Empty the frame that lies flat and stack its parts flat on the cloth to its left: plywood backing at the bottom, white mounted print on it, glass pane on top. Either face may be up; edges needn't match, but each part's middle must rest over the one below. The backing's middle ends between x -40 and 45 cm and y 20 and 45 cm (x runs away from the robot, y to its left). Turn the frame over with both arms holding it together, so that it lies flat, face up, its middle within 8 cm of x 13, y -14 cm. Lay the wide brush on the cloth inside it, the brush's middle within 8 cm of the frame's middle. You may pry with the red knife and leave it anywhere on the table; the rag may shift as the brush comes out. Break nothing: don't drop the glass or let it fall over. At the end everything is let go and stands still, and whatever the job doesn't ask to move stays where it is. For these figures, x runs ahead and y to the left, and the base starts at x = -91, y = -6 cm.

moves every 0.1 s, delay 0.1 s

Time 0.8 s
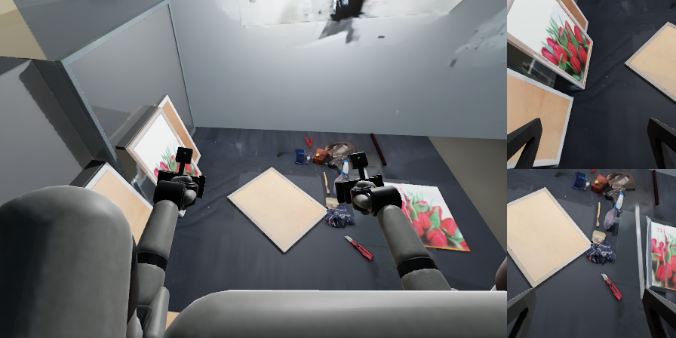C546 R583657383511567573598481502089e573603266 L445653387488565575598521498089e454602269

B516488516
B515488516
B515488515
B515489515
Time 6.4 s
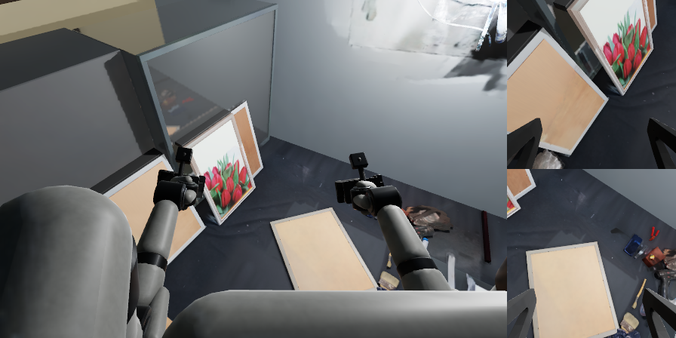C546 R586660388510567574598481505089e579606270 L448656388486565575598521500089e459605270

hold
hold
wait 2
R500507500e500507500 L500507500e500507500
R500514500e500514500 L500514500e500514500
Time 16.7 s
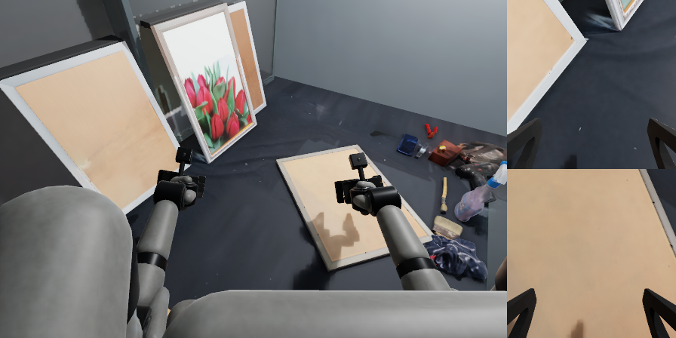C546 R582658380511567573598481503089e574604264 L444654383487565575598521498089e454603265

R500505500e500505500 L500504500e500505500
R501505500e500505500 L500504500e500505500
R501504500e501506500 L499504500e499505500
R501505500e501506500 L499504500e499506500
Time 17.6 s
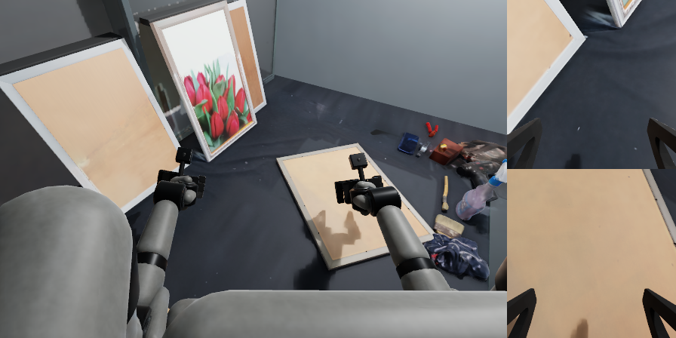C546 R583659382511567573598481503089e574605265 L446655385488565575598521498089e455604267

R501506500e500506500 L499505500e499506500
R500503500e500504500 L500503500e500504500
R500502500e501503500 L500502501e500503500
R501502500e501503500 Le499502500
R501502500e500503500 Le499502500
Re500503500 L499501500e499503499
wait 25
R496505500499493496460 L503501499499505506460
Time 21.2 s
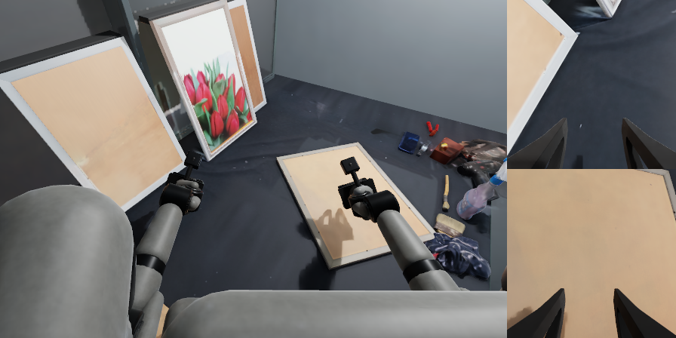C546 R576661383504567574593471521039e575602266 L445656386486565575592536485046e447601269

R493508498498482491500 L506493501500512514500
R495507498498482491500 L506494499500512514500e490496498
R496507497498483490500 L507495499500511514500e491497498
R496506496498483490500 L509496498500511513500
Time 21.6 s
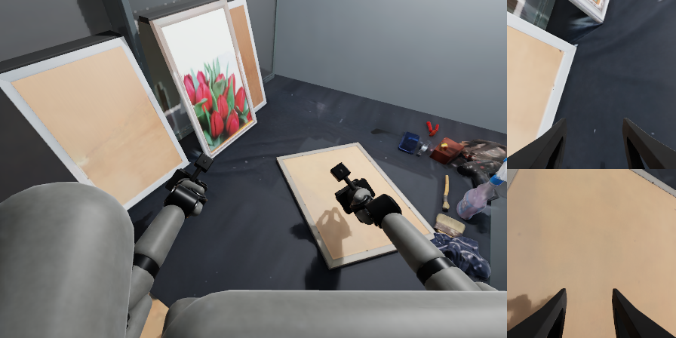C546 R572664382494569572580460544038e582598267 L447653386485561578579555471047e442599269

R495506496498483490500 L510498496499512513500
R497506496498483490500 L506494497500512513500
R496505495498483490500 L506492499500511513500
R497504495498483490500 L508494498500511513500
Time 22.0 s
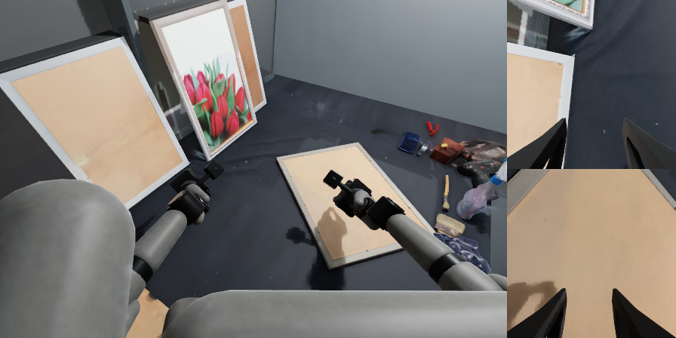C546 R569666381486571569561451563038e587593269 L451652384487559579561568460047e437596268

R497504495497483490500 L509495497500512513500
R498504495497483490500 L507495496500512513500
R498503495498483490500 L506495496501511513500
R498503494498483490500 L508494497501511512500
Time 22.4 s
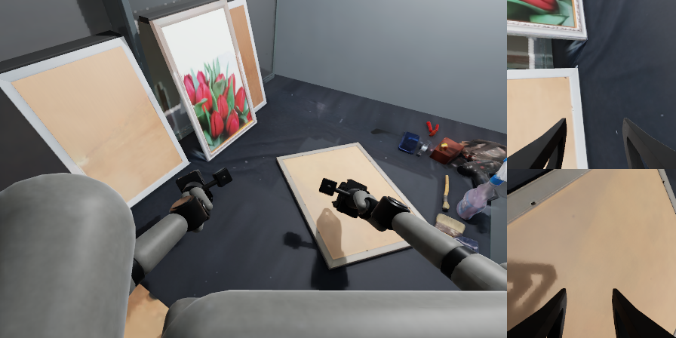C546 R566666379480576562535446577038e591589271 L454650382489556582540578452047e433592269

R498504492497483490500 L509494496501511512500
R498503492497483491500 L508493496501511512500
R498502493498483491500 L508494496501511511500
R498502492498484490500 L507495495501511511500
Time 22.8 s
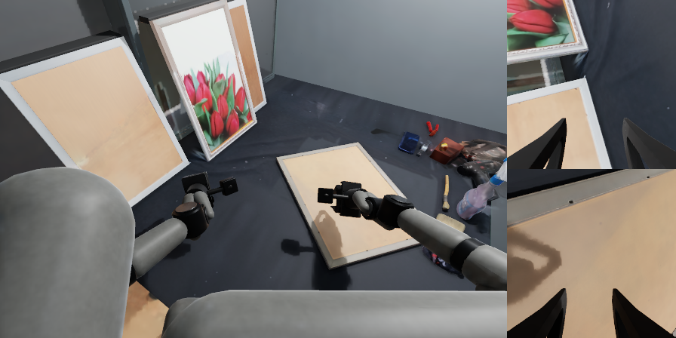C546 R564667376475580554508446584038e594584274 L458648380493553584518584449047e429588270

R497502491498484490500 L508494494501511512500
R497502491497483490500 L509494494501510511500
R498502491497483490500 L508494494501510511500
R498501491498483490500 L507494494501510511500
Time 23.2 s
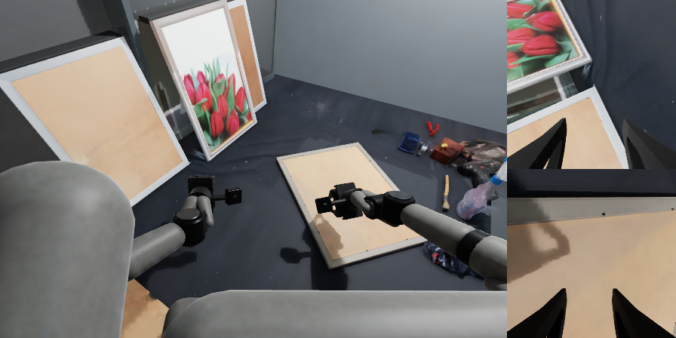C546 R561668372474585546479449583038e595580276 L462646377498551586496586449047e425583271

R497502489498483491500 L506494493501510511500
R497503488497483491500 L507494493502510510500
R498503488497483490500 L508494493502510510500
R497502489497483490500 L509495492501510510500
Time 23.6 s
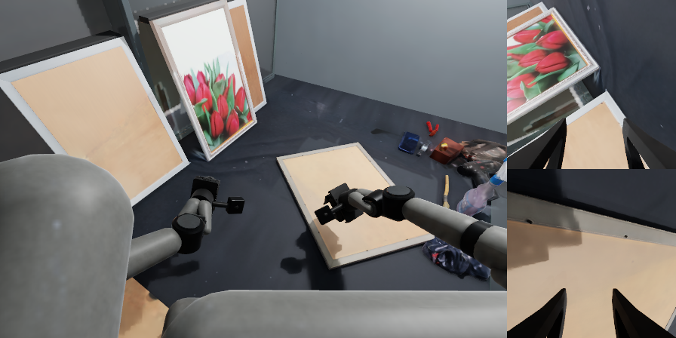C546 R558668367474590536452455576038e596577279 L465644374503548588475585454047e423579272

R497502488497484490500 L510494491501510510500
R497503488498484491500 L509494491502510509500
R495503487498483491500 L509495491502509509500
R496503486497483491500 L509496490502509509500
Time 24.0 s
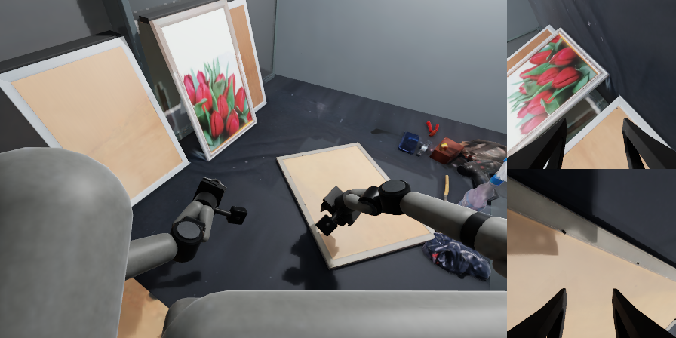C546 R556669362478594527430466562038e596573281 L470642370509547588457582461047e420574272

R497503486497483491500 L510495490502509508500
R497503487498483491500 L508494490502509508500
R494503487497483491500 L509495489502509508500
R494503486497483491500 L510496488502509508500
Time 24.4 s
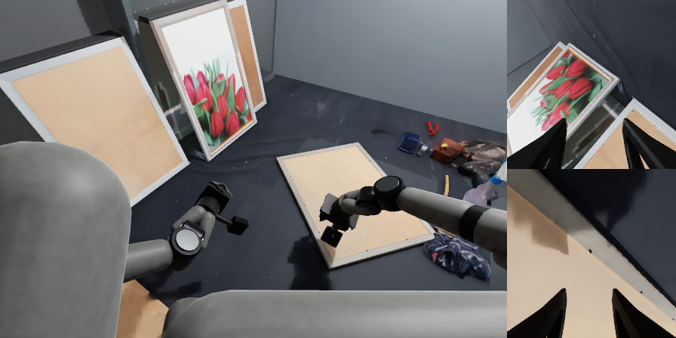C546 R555670356485597519412478543038e596571283 L474640366516545588443577471047e419571272

R495502487498483491500 L511496487502509508500
R496502487498483491500 L511496487502509507500
R495503486498483491500 L510496488502509507500
R495502487498482491500 L510497487502509507500
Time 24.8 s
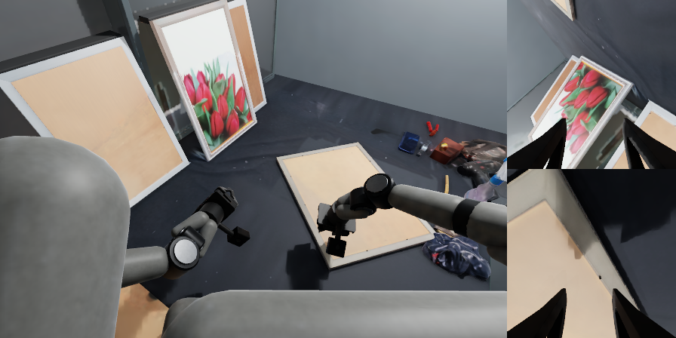C546 R553671349494599512402492520038e594569286 L479639360523544587432571483047e417567272

R496502487498482491500 L510497486502509507500
R495501489498483491500 L511497485502509506500
R496502489498483491500 L511497485502509506500
R495502489499483491500 L511497484502509506500
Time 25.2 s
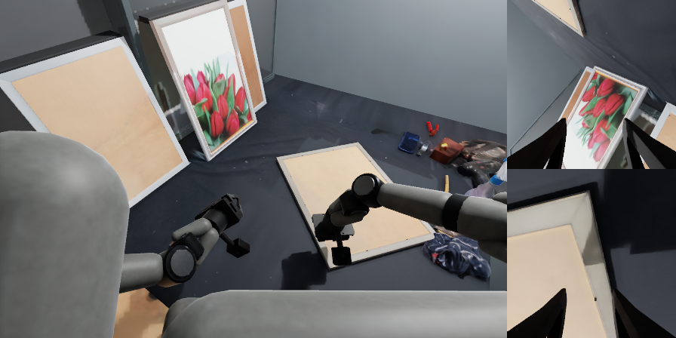C546 R552672343505600508400505495038e592568288 L484638354531543585424564495047e416564272

R496502488499483491500 L510497484502509506500
R497501493499490495500 L505498491501505503500
R495499500500497499500 L500499498
R498498503
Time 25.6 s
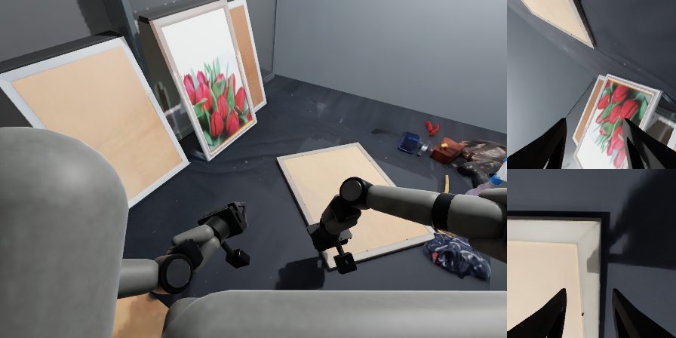C546 R551673339513599507404514477038e589568290 L487637348537543582420560504047e415562272

R499499502
hold
hold
hold
